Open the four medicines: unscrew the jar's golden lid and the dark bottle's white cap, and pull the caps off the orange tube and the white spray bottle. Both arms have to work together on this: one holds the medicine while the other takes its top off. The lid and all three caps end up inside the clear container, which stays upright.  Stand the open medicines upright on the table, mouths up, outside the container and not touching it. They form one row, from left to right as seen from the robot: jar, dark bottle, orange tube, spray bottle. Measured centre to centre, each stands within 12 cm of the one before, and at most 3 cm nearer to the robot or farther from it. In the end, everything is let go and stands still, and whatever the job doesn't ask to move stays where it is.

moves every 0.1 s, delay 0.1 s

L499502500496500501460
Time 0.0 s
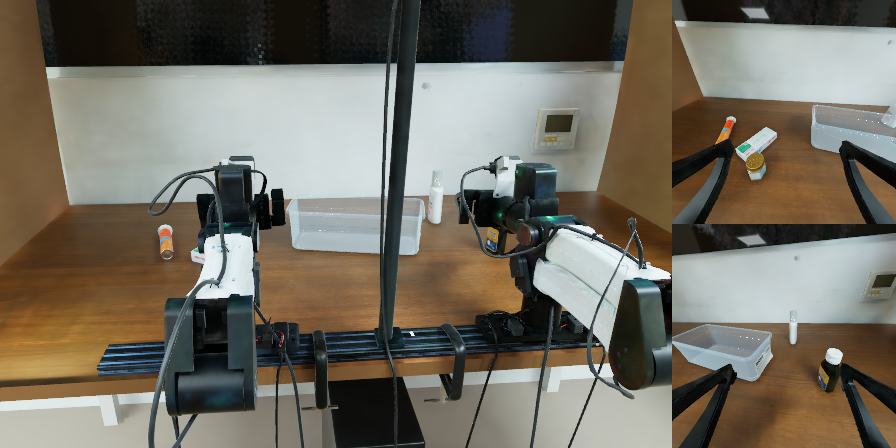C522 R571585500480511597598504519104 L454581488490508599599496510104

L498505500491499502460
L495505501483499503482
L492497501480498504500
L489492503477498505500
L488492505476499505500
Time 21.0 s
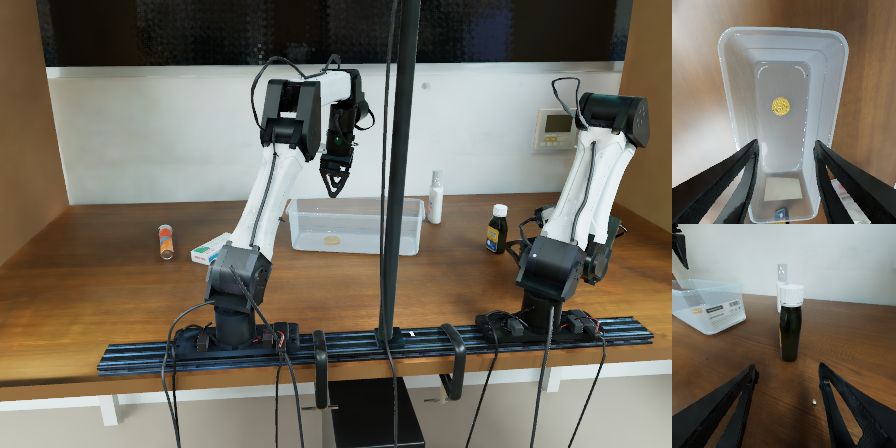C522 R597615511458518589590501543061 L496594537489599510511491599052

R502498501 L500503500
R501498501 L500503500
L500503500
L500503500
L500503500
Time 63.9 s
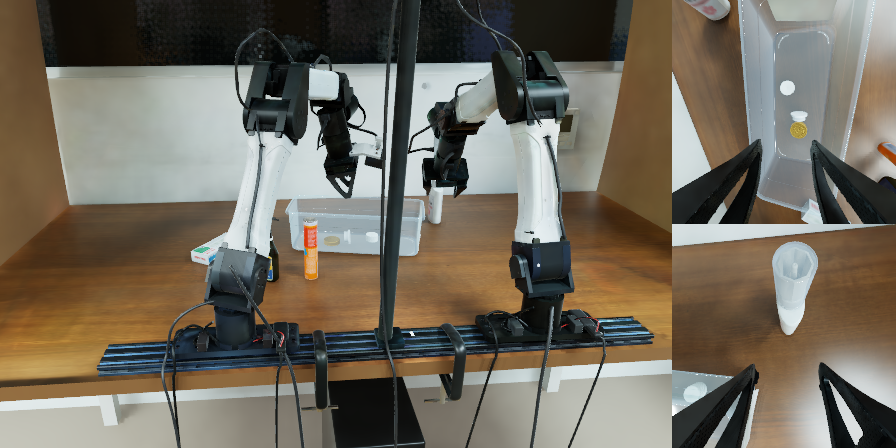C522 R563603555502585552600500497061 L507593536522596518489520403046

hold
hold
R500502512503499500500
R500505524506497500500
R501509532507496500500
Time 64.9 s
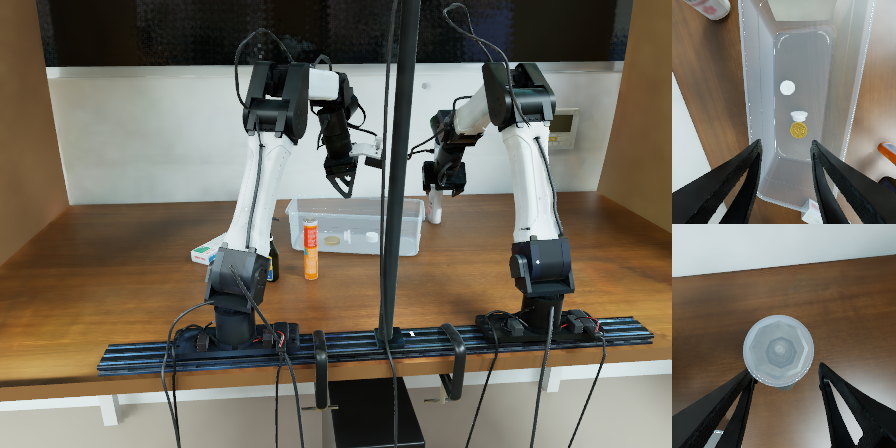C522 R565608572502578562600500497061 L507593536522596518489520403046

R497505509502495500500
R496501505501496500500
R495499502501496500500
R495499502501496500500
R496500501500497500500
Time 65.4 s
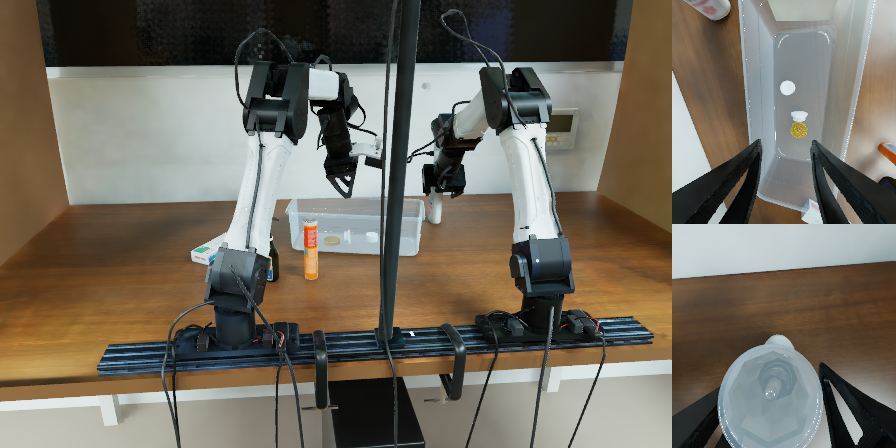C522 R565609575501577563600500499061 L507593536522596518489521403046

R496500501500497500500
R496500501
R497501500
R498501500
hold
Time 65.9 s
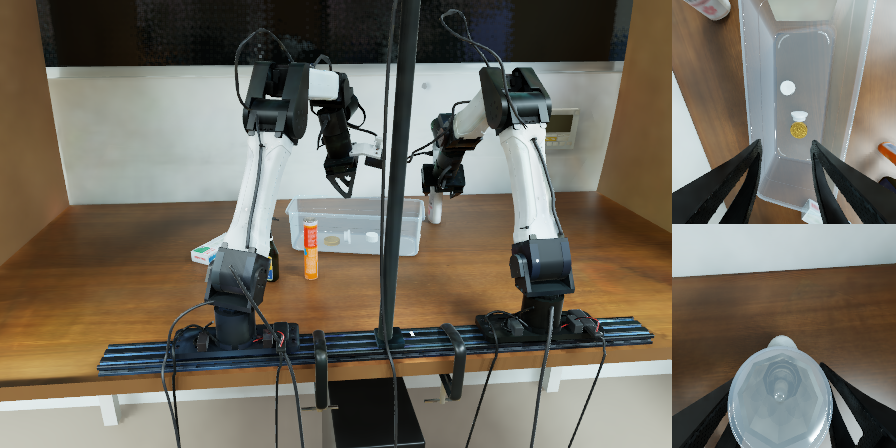C522 R565609575500578563600500501061 L507593536522596518489521403046

hold
hold
R499500500501500500460 L499494489497498498516
R499500500501500500460 L499487479495497496516
R500501499500500500460 L496472460492495492507
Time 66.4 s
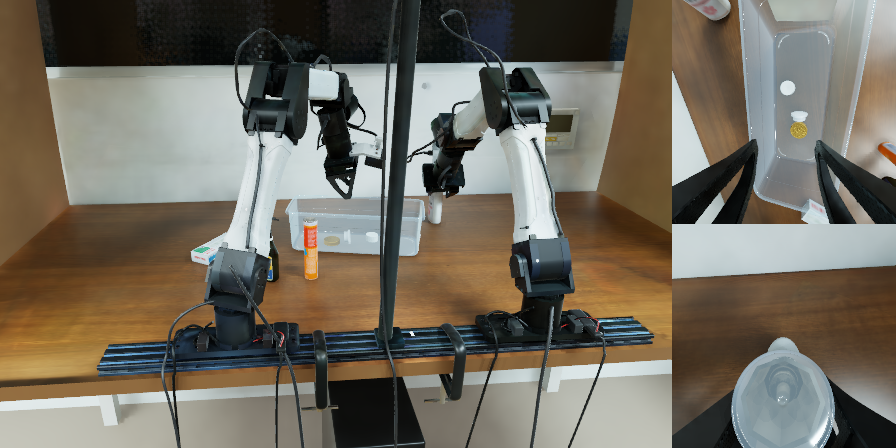C522 R564609576499577564600500501038 L507593535523596517489520403058

R501502498499500500467 L494456446491493488500
R500493496498500500467 L494443439492491484500
R499484494497499500467 L495441436492490483500
R487467489497494501490 L496449435491490483500
R475451486499489502490 L497456437491490483500
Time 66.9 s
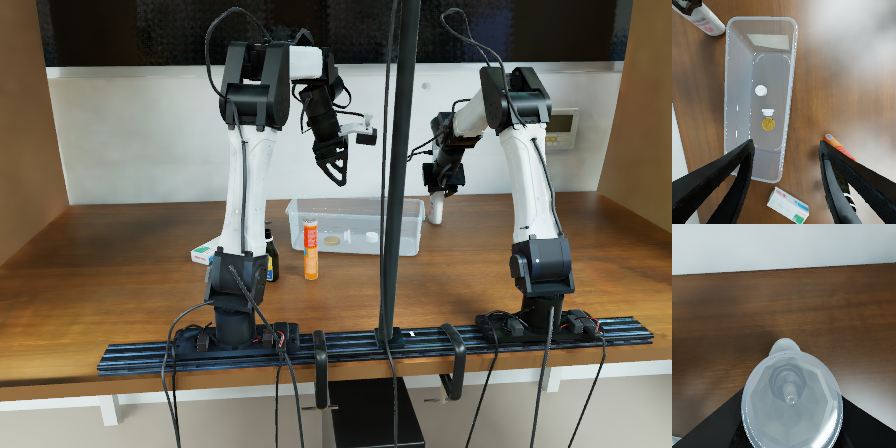C522 R564609574499580561600499502034 L503577515534594509499510401061

R463434479502483504490 L497464446492491485500
R450417476506479506490 L498469453493492487500
R446405471509476507490 L500479465495494491500
R448403465510475508490 L500486474495495493500
R455413453508474508490 L500494482495497496500
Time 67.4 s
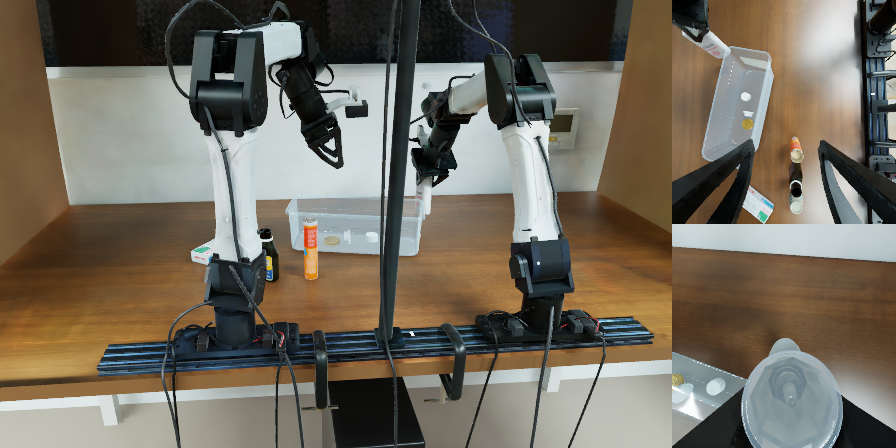C522 R551595561485585550597503523034 L500564498547588509508505400061

R459425444506473508490 L500498487496497497500
R464439435504471508490 L501499490496498498500
R465450428502470508490 L501498491497498498500
R471470421500469507490 L501497492498499498500
R475487419499469506490 L500497492498499498500
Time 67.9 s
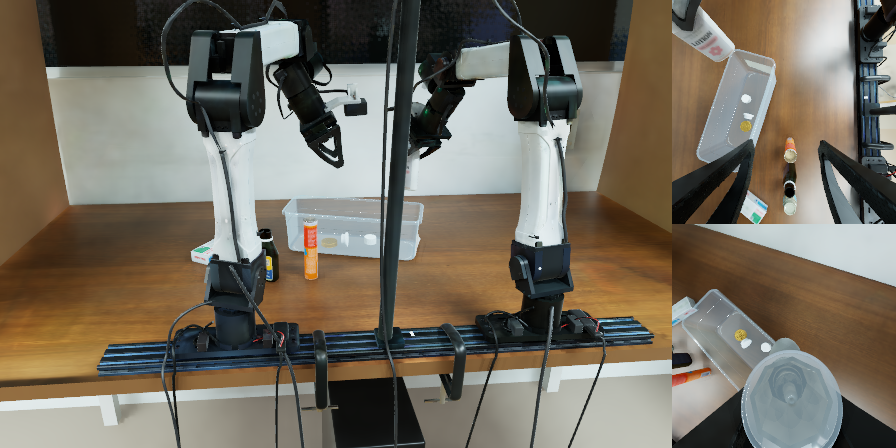C522 R538575538464584541584510553034 L500564496548587507510503401061

R479506421499469506490 L500498492
R481516424500469506490 L500499495
R479528433502470506490 L500500497
R477535440504470506490
R471541449507471505490
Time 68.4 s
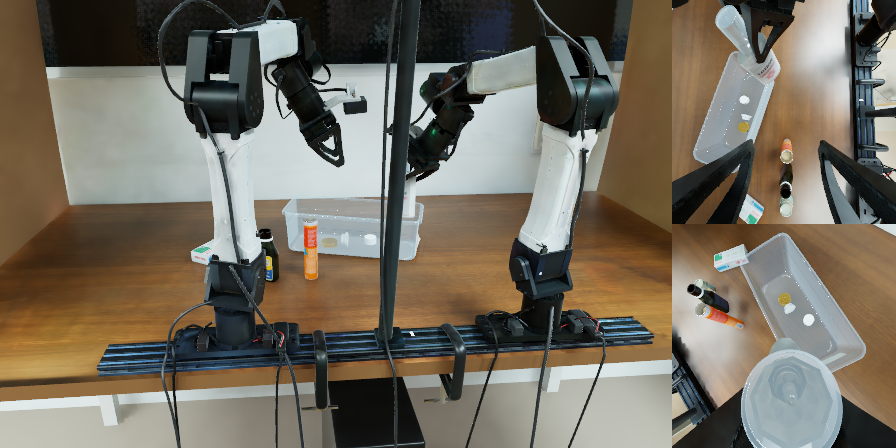C522 R531584511449583521559516579034 L501563494550587507511502401061

R467544456508471504490
R462537466510474504490
R459531474510477504490
R460526481509481503490
R464524484507484502490
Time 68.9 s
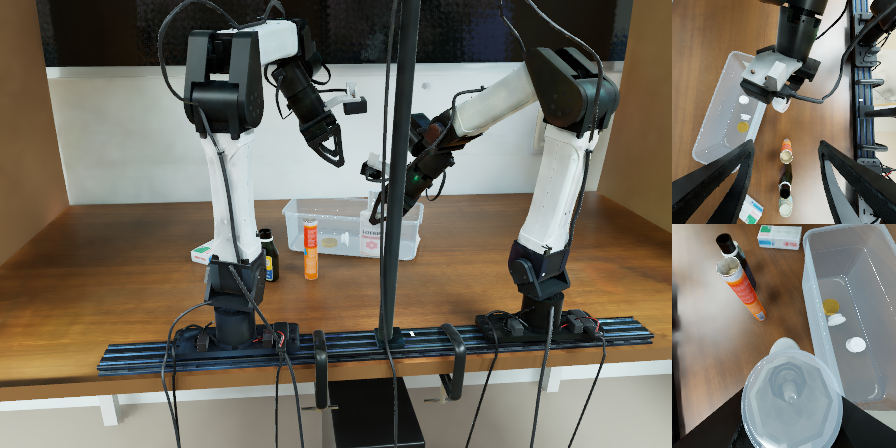C522 R515600499439578514528504596034 L501563494550587507511502401061

R476523487504490501490
R486525489502493500490
R497524490499497498490
R502521490498498498490
R503512491
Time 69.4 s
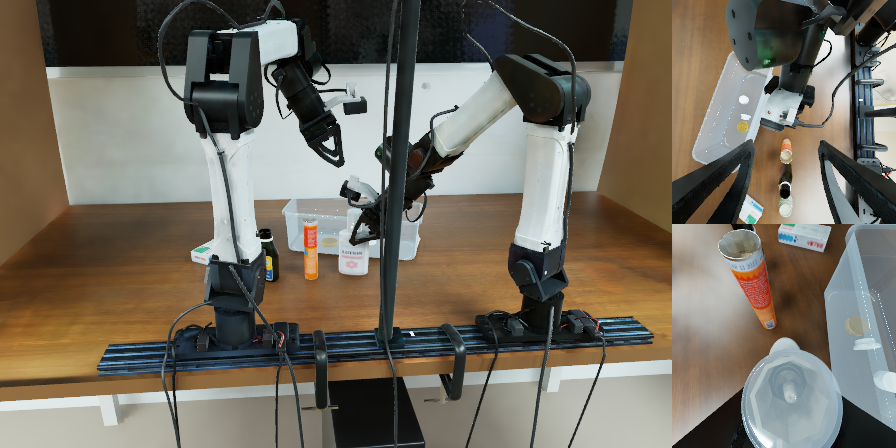C522 R506609497436576511517499599034 L501563494550587507511502401061

R503510491
R504510490498499498490
R504510490498499498490
R504510490498499498515
R504510490498499498515
R505510491498499498513
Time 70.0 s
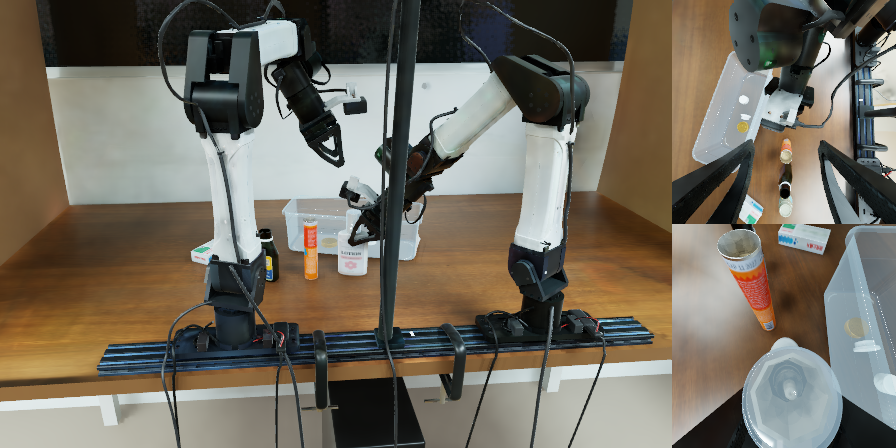C522 R506610497436576511516499599040 L501563494550587507511502401061

R503506494
R501503497
hold
R499499500501500502500
R497498501501499505500
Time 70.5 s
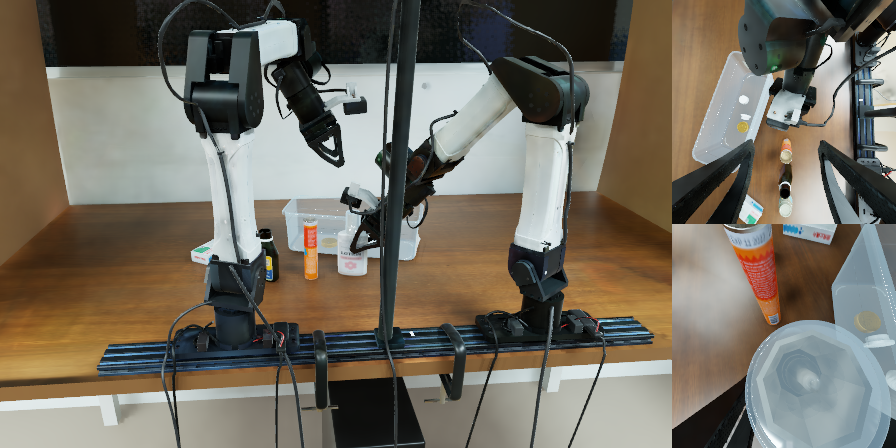C522 R507612495436577510516500599047 L501563494550587507511502401061

R497498501502499510500
R496498501502499514500
R499501497500499516500
R502503497498499516500
R503506496497499515500
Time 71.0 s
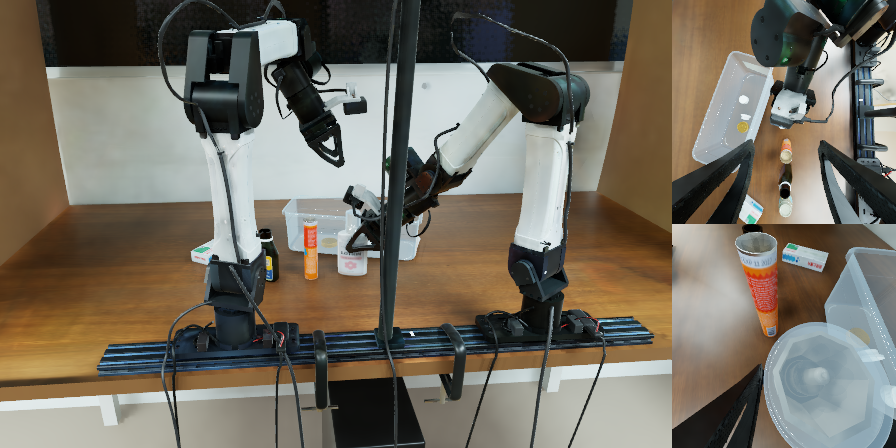C522 R504611496425564515514493599047 L501563494550587507511502401061

R503507495496499515500
R503506494495499514500
R503506494494499513500
R503505495494499512500
R503505495495499512500
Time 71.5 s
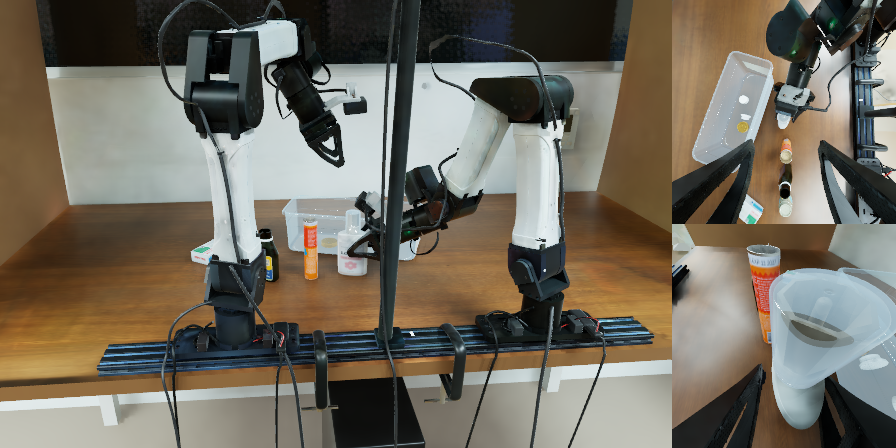C522 R504613496413547516514492599047 L501563494550587507511502401061

R503505496495499512500
R504507495494499511500
R504507496494499510500
R504507496494500510500
R504507497493500509500 L500506501499499505500
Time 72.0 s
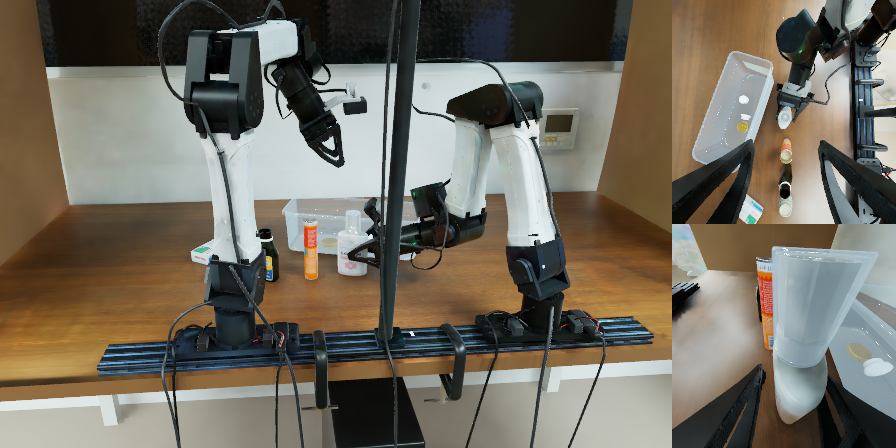C522 R504614495406530516514492599047 L501563494550587507511502401061

R504509497492500507500 L500512503498498510500
R504509498492500505500 L503524505497497519500
R504509498493500503500 L507534507496497526500
R504507499494500502500 L510541508496497530500
R504504500495500501500 L509541511498497531500
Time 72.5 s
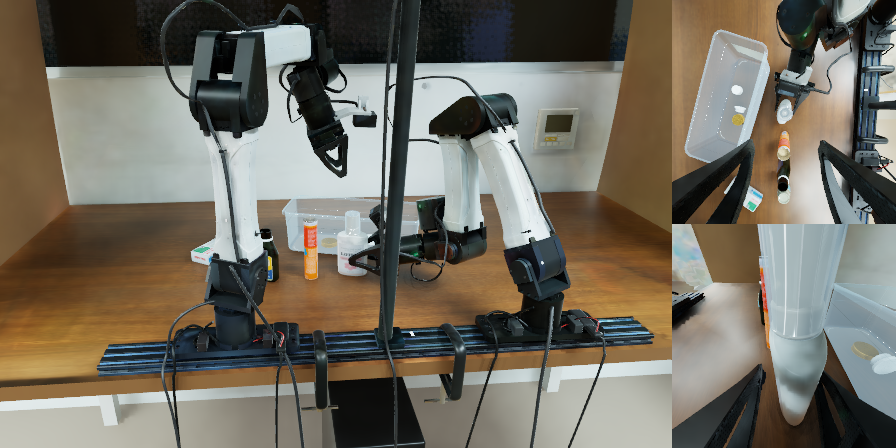C522 R505617494404523516515496599047 L502570493534594503510500401061

R503502500495500501500 L507532511500497527500
R503502500496500502500 L506526511502497523500
R503502500496500502500 L505517510503498517500
R503503500496499501500 L505512509503498512500
R502501500497499501500 L504506508503498507500
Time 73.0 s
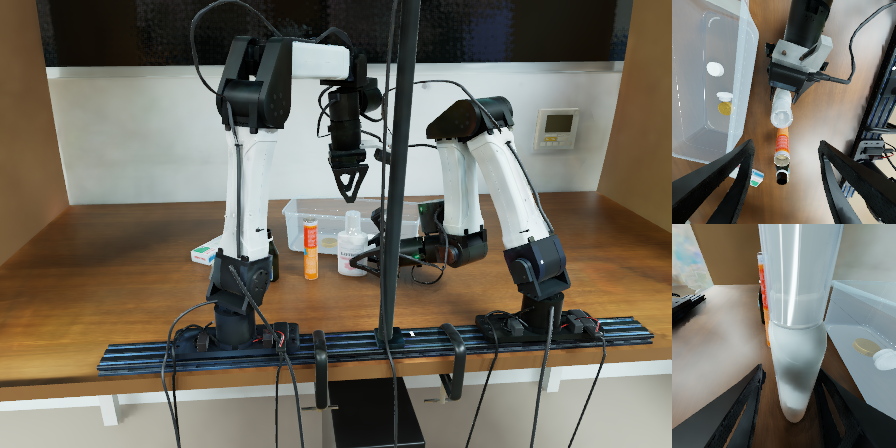C522 R505618494404522515515498599047 L506582493506600499510499401061

L504504508502499505500
L504503507502499503500
L505502507
L505502506
L505503506
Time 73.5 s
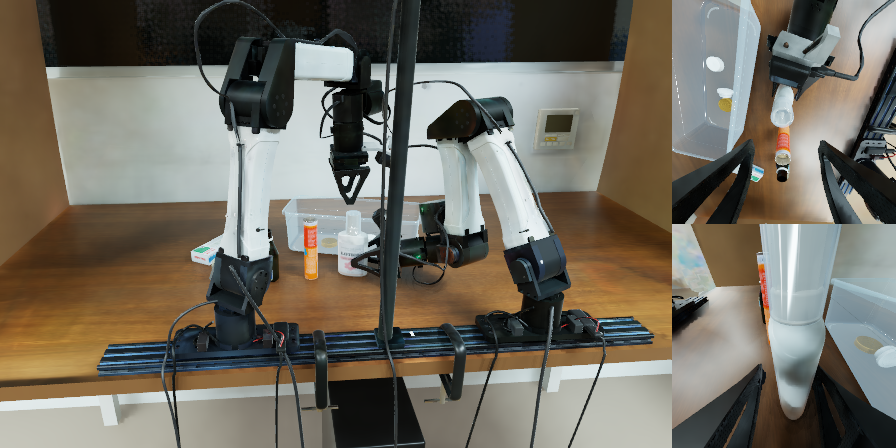C522 R506618494403522514514500599047 L505583494502600500512500401061

L504503505
L503501503
L502500502
hold
hold
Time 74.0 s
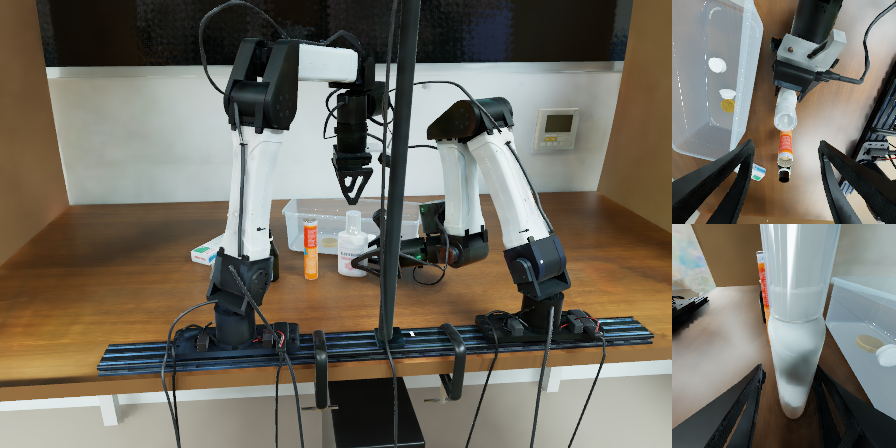C522 R506618494403522514514501599047 L506583495501600501512501401061

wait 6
R497499504 L502509503
R494499506 L503519505501501499500
R495500505 L502529504
R498502502 L497537497498501502500
R500503500 L495533494496501503500
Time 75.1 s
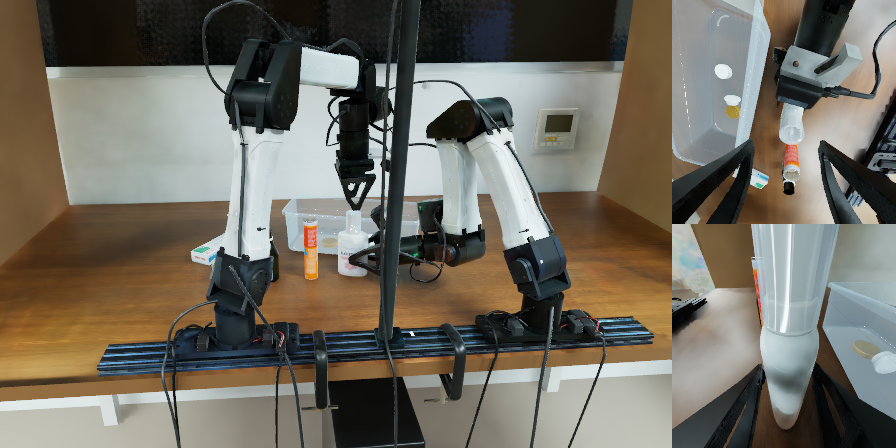C522 R504617496403520514514499599047 L508588498503600504512504401061

R500503500 L494526493496501503500
R500503500 L495517494497501502500
R500503500 L495511495
R500502500500501499460 L496508496
R500502501500501499460 L496508496
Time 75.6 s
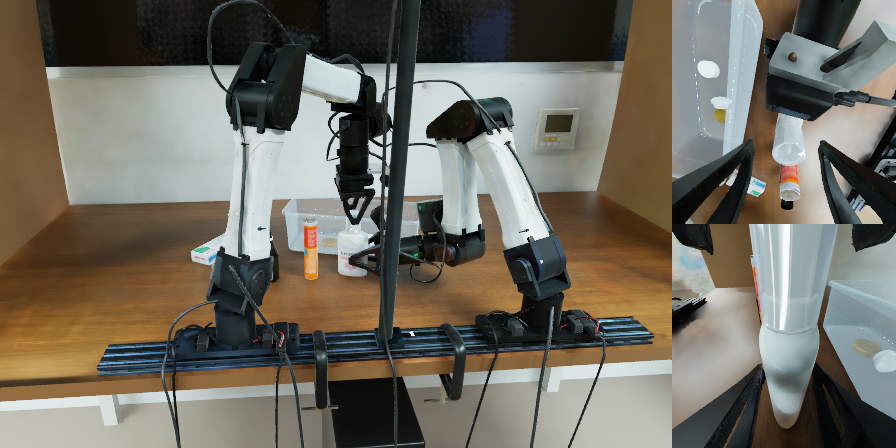C522 R505617496403521514514500599040 L508594497501600502512502401061

R500502501500501500467 L496508496
R500501501500501500467 L496508496
R500502501500501500467 L496505497
R500501500 L498502498499500501460
L499501499500500500460
